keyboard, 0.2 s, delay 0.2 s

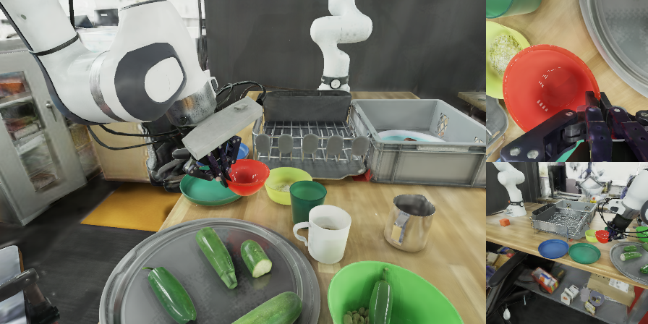R -52 307 504, 25 95 18, -77 31 -55, 6. Camera 408, -2 46 89, 100 5 0

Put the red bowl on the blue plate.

> r1 x6
